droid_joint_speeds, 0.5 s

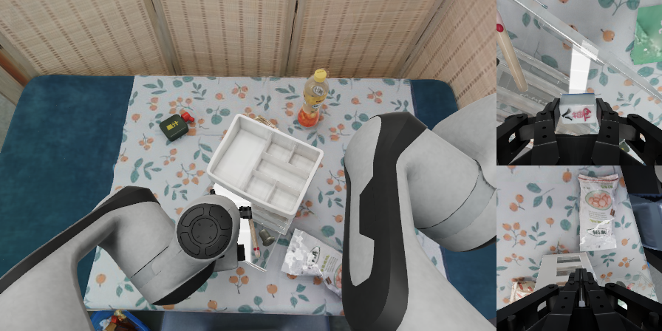R joints -48 -38 36 -151 38 109 40, 359 -253 264, 0 27 -96, -86 49 13, 1. L joints -9 -12 -24 -158 21 161 79, 384 18 161, 32 2 -95, -6 100 0, 42. Camera 189 -43 869, 40 -1 -92, -5 -100 -1

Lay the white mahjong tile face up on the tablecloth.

[0.00, 0.00, 0.00, 0.00, 0.00, 0.00, 0.00, 1.00, -0.27, -0.51, 0.23, -0.03, -0.42, -0.47, 0.31, 0.98]
